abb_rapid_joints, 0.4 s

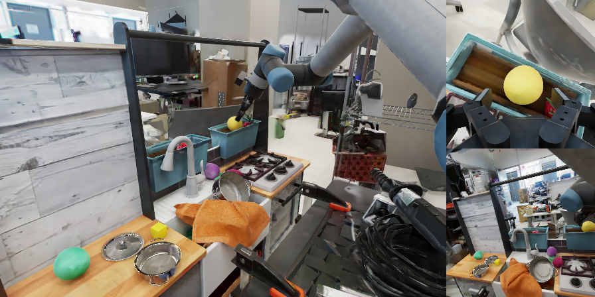R joints -220 -34 68 -149 -71 -63, 802 -385 327, 51 1 -86, 40 -89 23, 78. Camera 181 459 550, 61 -72 -34, -76 -65 0
MoveAbsJ [-219.7,-34.4,68.5,-148.6,-70.8,-63.2], vmax, fine, tool0;
g_MoveTo 78.3;

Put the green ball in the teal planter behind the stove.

MoveAbsJ [-220.0,-35.8,69.3,-148.0,-70.6,-63.6], vmax, fine, tool0;
g_MoveTo 81.9;
